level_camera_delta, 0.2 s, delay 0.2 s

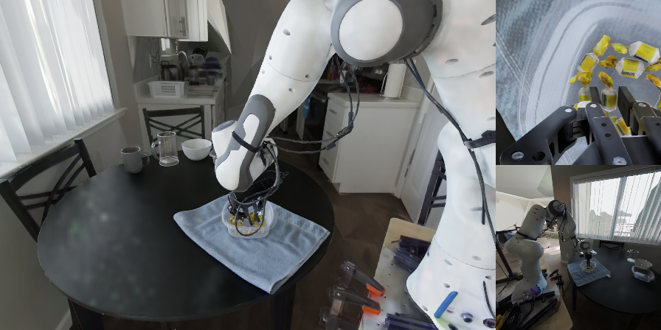R 28 517 708, 27 96 10, -90 29 -33, 21. Camera 548, 1 41 91, 100 -2 0

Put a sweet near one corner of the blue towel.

R495504502499498502499
